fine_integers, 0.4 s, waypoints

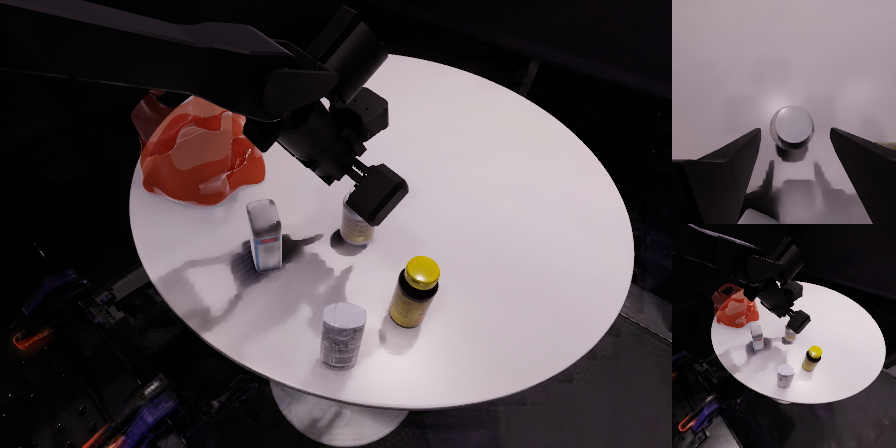R 553 -34 118, 57 -3 -82, -6 -100 0, 63. Camera 252 -286 478, 48 45 -75, 73 -68 6
55287,-3432,11831,29851,-863,9318,6265

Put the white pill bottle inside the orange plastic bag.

56126,-3421,10569,29886,-885,9271,6313
